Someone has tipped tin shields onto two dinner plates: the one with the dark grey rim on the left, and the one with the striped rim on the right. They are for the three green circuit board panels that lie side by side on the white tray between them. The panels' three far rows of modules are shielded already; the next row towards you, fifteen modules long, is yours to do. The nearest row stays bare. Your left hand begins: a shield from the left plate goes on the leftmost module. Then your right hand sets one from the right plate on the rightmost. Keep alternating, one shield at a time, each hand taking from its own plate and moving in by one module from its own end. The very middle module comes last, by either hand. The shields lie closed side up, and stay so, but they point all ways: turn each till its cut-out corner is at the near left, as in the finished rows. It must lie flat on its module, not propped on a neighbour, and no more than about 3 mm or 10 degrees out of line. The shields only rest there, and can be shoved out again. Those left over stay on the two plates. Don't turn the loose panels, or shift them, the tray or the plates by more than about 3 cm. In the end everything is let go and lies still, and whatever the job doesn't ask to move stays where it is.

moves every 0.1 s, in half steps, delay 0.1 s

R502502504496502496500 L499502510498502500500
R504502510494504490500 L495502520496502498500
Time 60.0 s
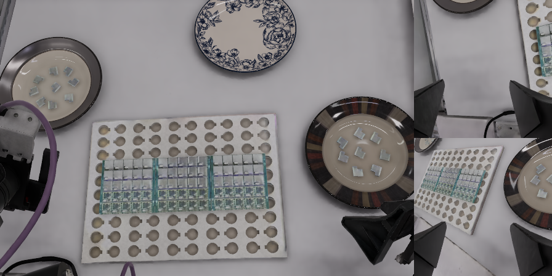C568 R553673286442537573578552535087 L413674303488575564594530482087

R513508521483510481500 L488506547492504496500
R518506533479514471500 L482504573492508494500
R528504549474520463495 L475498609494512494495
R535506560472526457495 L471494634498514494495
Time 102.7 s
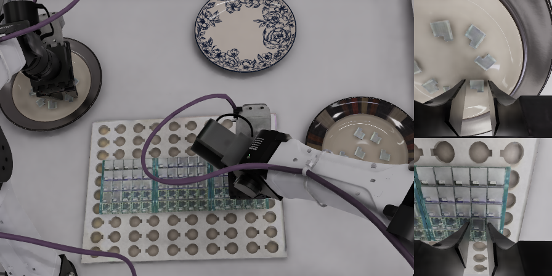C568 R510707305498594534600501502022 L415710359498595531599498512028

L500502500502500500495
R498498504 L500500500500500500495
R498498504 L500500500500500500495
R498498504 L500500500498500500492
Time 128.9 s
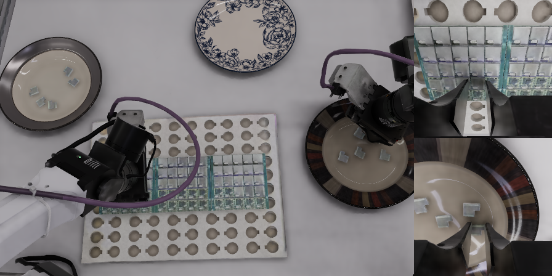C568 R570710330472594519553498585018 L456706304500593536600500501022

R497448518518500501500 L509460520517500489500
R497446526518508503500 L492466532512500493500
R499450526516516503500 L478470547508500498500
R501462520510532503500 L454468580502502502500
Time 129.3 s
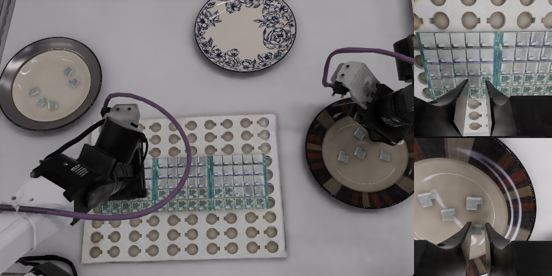C568 R570705330472593522554497584018 L455701307503591542600495502022

R503468518506542504500 L441460609500506506500
R507476518504554502500 L427466634494516508500
R511482517502562500500 L417478638488526509500
R513492517502564498500 L411492645488538507506
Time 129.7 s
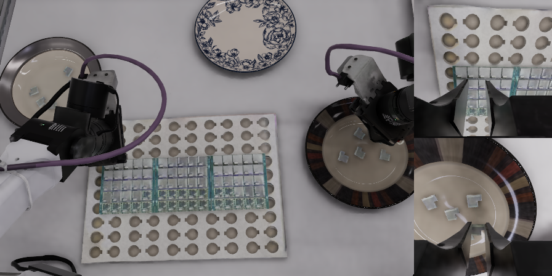C568 R570704329474594523567500574018 L446697323500591542600498504022

R511498517504566498500 L409500649488548505506
R509504520508558496500 L411510651492556502506
R507506526512554495500 L415516652496562500500
R506502532514540497500 L423520642498562498500
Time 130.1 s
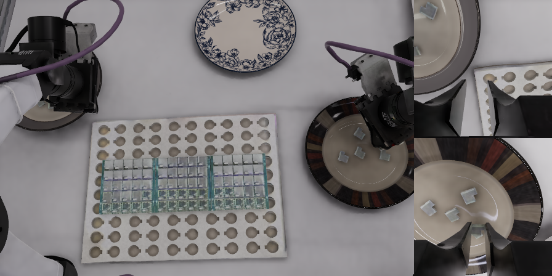C568 R572707326483596524586503551018 L428698351505593537599501486029

R504498536516528497500 L430524632500562498500
R502498538516518497500 L443524605498556498500
R502502536516512497500 L454524584498550496500
R502504534516508497500 L474520547496538496500
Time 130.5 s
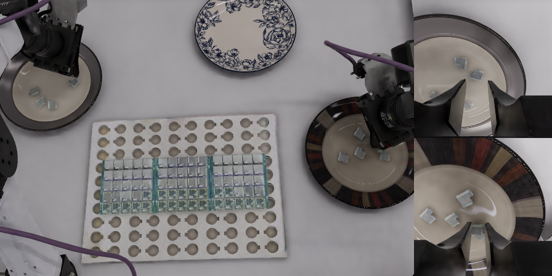C568 R572707327485595526591503542018 L418702370512592536594502465029

R502504532514506495500 L487516525496528494500
R502500532514504495500 L500508502496518494500
R500498534514504495500 L504502500496510494500
R500496534516502497500 L502500500498506494500
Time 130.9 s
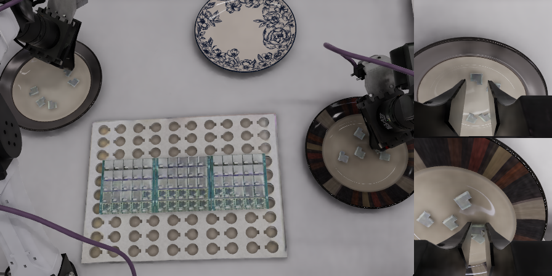C568 R572709327486595526591502540018 L415704375516593533588501453029

R500494532516502497500 L500500502498504494500
R500494532514502497500
R500494532514502497500
R500494532514502497500
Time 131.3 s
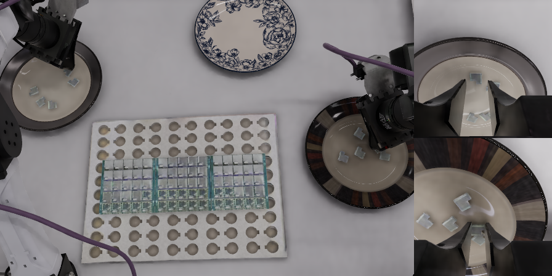C568 R572709327486595527591502540018 L415704375518593533587501451029

R499494530514502497500 L500504498
R499494530514502497500 L502502498
R501494522510502498500
R500498508
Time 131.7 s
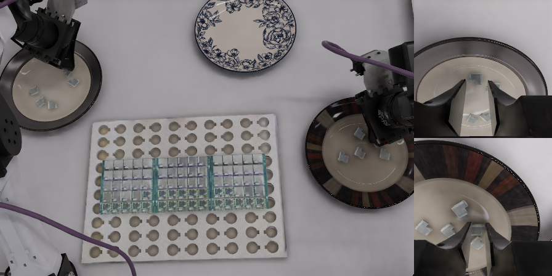C568 R572709331487593533592498540018 L415704375520593532587498451029

hold
R500502494
R500500494
R500500494
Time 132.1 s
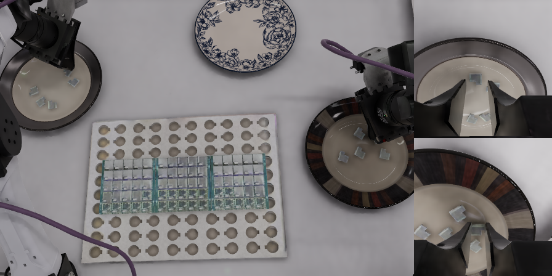C568 R572709332488593534592498539018 L415704375520593532587498451029

R500500494
R500500494
R500500494
R500500496
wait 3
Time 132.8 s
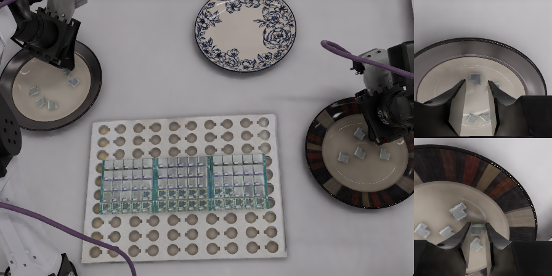C568 R572709331488594533592498539018 L415704375520593532587498451029

hold
hold
hold
R500498502500500502514
R500498502500500502507
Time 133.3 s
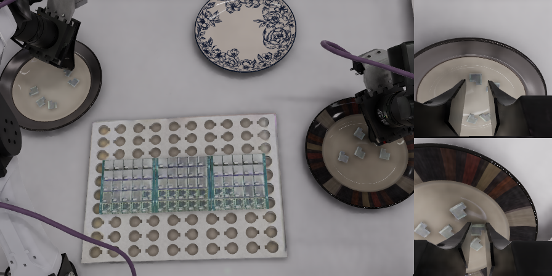C568 R572709331488594532592498539019 L415704375520593532587498451029

R500498502500500500505
R502498504
R502498504
R500496504
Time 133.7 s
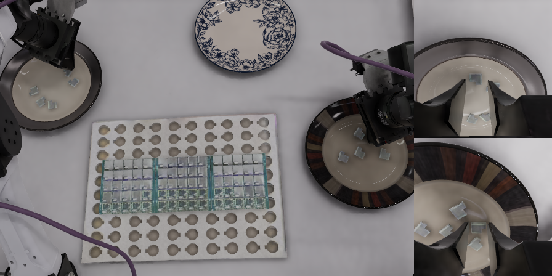C568 R572709330488594532592498539026 L415704375520593532587498451029

R500496504
R500496506
R500496504
hold
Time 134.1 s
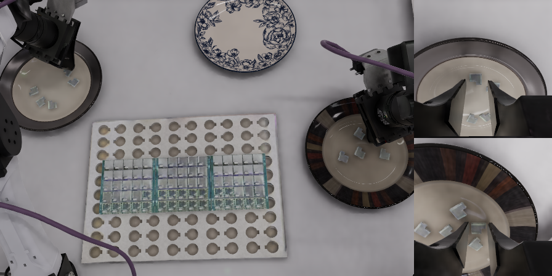C568 R572709331488594532592498539026 L415704375520593532587498451029

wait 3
R500490502504500502500
R500478508508500502500
R499470510512498501500
R499464512514498501500
R499462510512484499500
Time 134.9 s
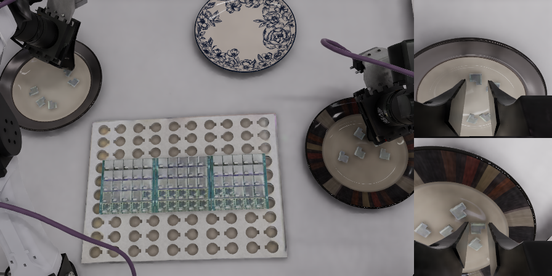C568 R572708331488594533592498539026 L415704375520593532587498451029

R498468506508470498500
R496474500500444494500
R492474494496422494500
R491478488492400492500
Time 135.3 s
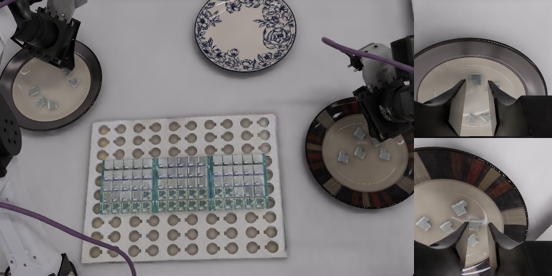C568 R571703333484593533584495554026 L415704375520593532587498451029

R493492478486384491500
R496508468481374487500
R498516462479366487500
R498518460481366489500
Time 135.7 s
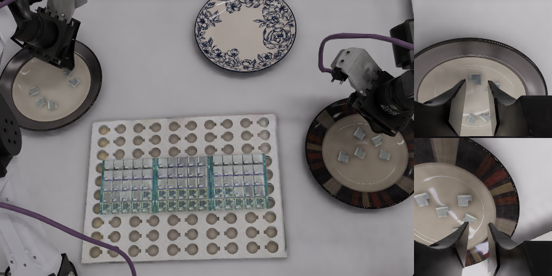C568 R571701332477596517545495589026 L415704375520593532587498451029

R498516462486368491500
R498514466488378495500
R496514468490388497500
R497510474492412498500
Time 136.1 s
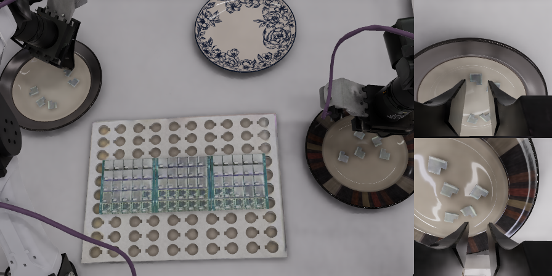C568 R572703330478598500490498599026 L415704375520593532587498451029

R497510476492430498500
R497506478494454500500
R497506482494470500500
R497504482494482500500
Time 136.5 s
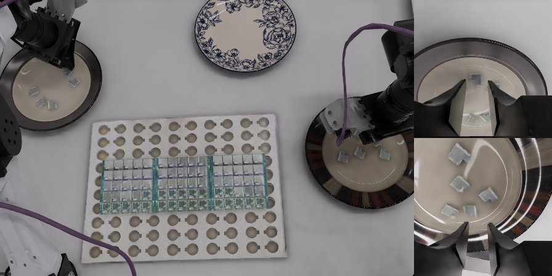C568 R572704330479598494466498594026 L415704375520593532587498451029

R497504482494488500500
R497504482494492500500
R497504482492494500500
R497504482492494500500
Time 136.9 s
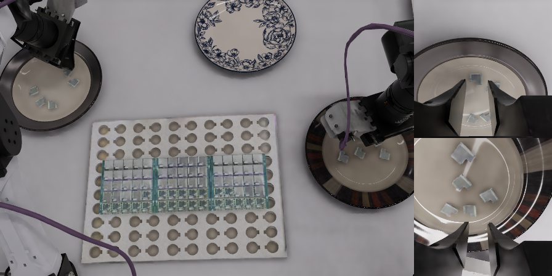C568 R572704329479598494463498593026 L415704375520593532587499451029

R497504486494496500500
R498504490
R498504494
R500504496
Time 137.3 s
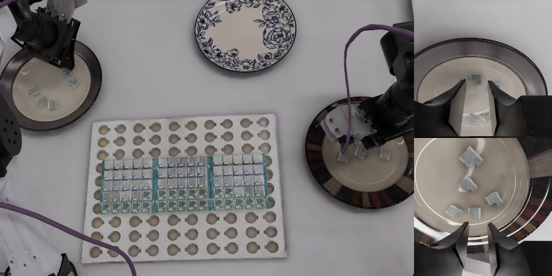C568 R572704328480598491460500592026 L415704375520593532587499451029

R500504498
R500504498
R500504498
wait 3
R498508494
R494514492
R492518490
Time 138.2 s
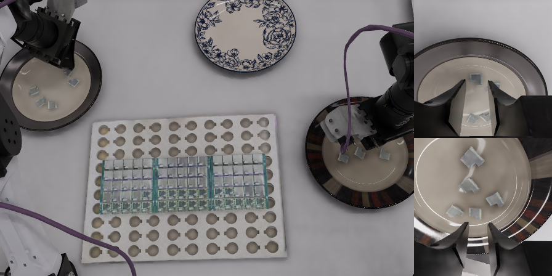C568 R572705326480597490460502592026 L415704375520593532587499451029

R490518495502498500500
R490514500
R492512504
R496510508
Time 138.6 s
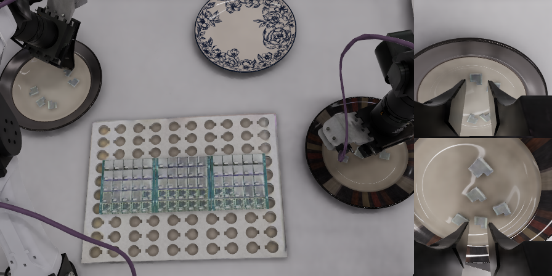C568 R571707325480597489459502591026 L415704375520593532587499451029

R498510508
R498508506
R498508504
R498508504
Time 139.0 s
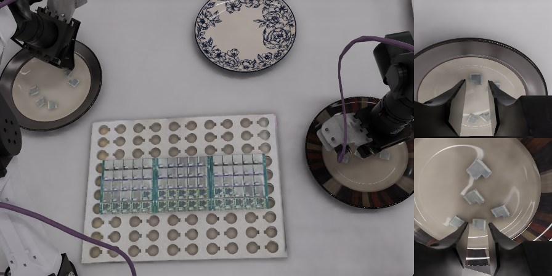C568 R571708325480597489459502591026 L415704375520593532587499451029

R498510504
R498510504
R498510506
R498508504
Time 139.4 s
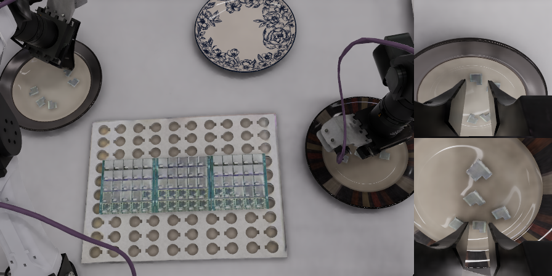C568 R571709325480597489459502591026 L415704375520593532587499451029

R498506506
R498504506
R498504506
R498504506
R498504506
R498504504
R498504502
R498504502
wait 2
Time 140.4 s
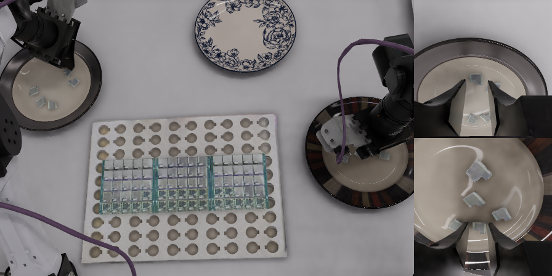C568 R571710325480597489459502591026 L415704375520593532587499451029

hold
hold
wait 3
R500500500500500500495
R500498500500500500495
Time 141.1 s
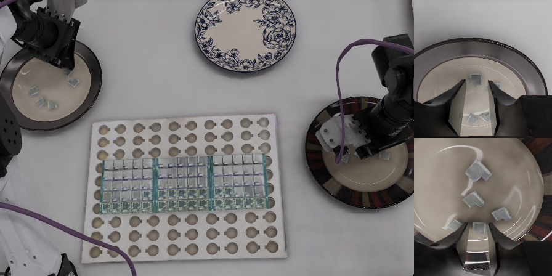C568 R571710325480597489460502592025 L415704375520593532587499451029

R500498500500500500492
R498498502502498500492
R498498504502498502492
R496498506502498502493
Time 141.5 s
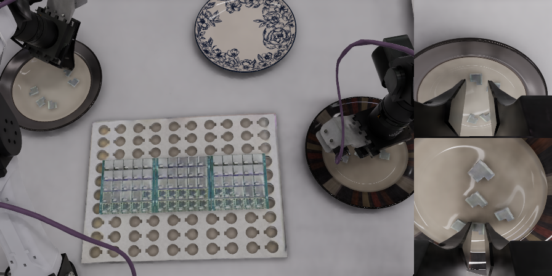C568 R571710324481598488460503592017 L415704375520593532587499451029

R496498506502498502493
R496498506502498502495
R496498506502498502506
R496498506
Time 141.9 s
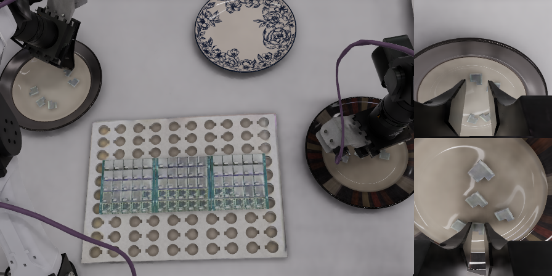C568 R571710324481598488460503592016 L415704375520593532587499451029

R496498506
R496498506
R498498506
R498498506
R498498506
R498498506
R498498504
R498498504
R498498504
R498498504
R498498504
R498498504
R497480512508500502500
R495462518514500503500
R493446522520502503500
R493432526524504505500
R479426511520520503500
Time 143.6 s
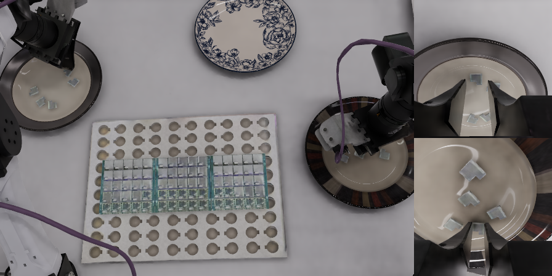C568 R569707329478598496458494591016 L415704375520593532587499451029

R464430492510534503500
R430446467496562506500
R407458451484586509500
R387468438478614507500
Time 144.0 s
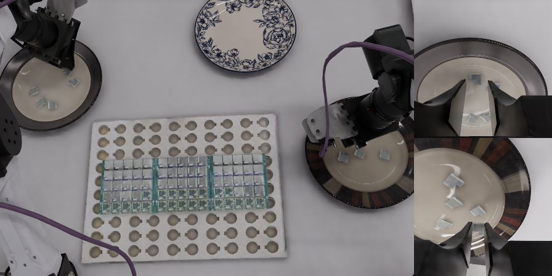C568 R561701328475597503467489594016 L415704375520593532587499451029

R375468434474634505500
R365470437478654503500
R359474445482670499500
R351488445486684497500
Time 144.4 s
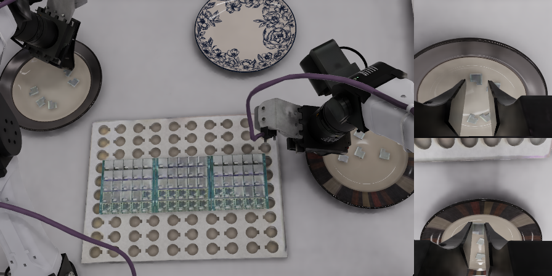C568 R538698318473596505515500599016 L415704375520593532587499451029

R339500444490698495500
R335508446494704494500
R331508448500710494500
R342506458504702494500
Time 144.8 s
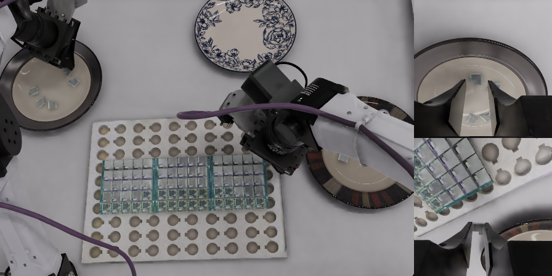C568 R522700311479597509557505582016 L415704375520593532587499451029

R356508463508692494500
R392506471508664492500
R429506480510636492500
R470500494509604490500
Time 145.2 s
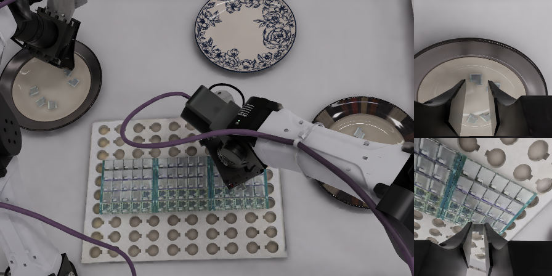C568 R499702305488598517594506532016 L415704375520593532587499451029

R508492508511572487500
R531484520511548487500
R533482526511534487500
R531482524511524487500
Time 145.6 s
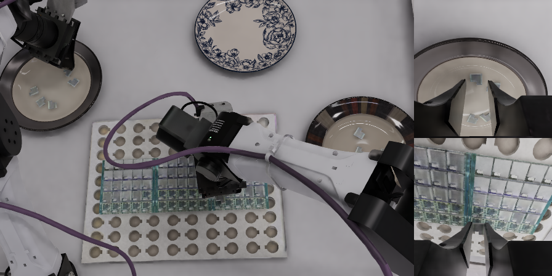C568 R496704302493598519599505511016 L415704375520593532587499451029

R531482524511520487500
R529484523509516490500
R527488519508512492500
R519490515506508494500
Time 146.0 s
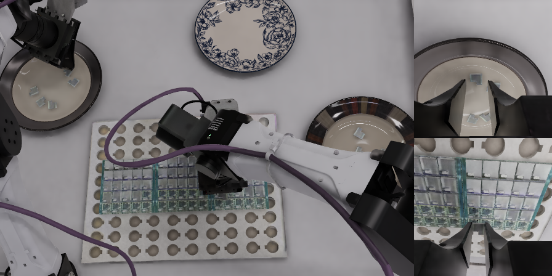C568 R498703304498598521600501505016 L415704375520593532587499451029

R510490509506502498500
R500490504
R496492500
R494492498
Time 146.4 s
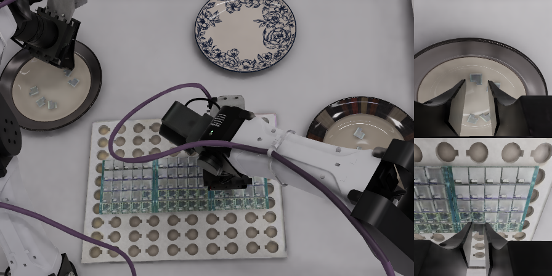C568 R501703305502597523600498501016 L415704375520593532587499451029

R494494498
R496494498
R496498498
R496502498
